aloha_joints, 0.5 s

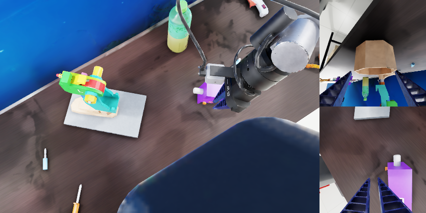R joints -31 -90 55 -116 -100 39 -122, 267 -251 93, 11 50 -86, 80 -55 -22, 18. L joints 46 28 8 -130 72 54 -21, 162 223 63, 43 -47 -77, 74 67 1, 94. Camera 136 6 878, 25 -15 -96, -52 -85 0
[0.809, 0.489, 0.145, -2.272, 1.263, 0.935, -0.366, 0.91, -0.534, -1.565, 0.967, -2.022, -1.750, 0.674, -2.123, 0.18]

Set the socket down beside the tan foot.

[0.790, 0.486, 0.134, -2.198, 1.302, 0.917, -0.302, 0.92, -0.534, -1.565, 0.967, -2.022, -1.750, 0.674, -2.123, 0.19]
